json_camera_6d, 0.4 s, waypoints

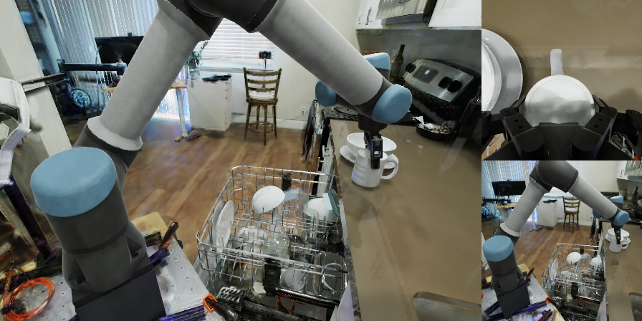R 408 -3 725, 23 88 42, -27 47 -84, 80. Camera 435, 1 -87 -49
{"arm": {"position": [0.408, -0.003, 0.725], "rotation": [0.935, -0.078, -0.345, -0.270, 0.473, -0.839], "gripper": 0.080}}

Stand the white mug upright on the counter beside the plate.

{"arm": {"position": [0.408, 0.000, 0.726], "rotation": [0.936, -0.077, -0.343, -0.269, 0.471, -0.840], "gripper": 0.045}}
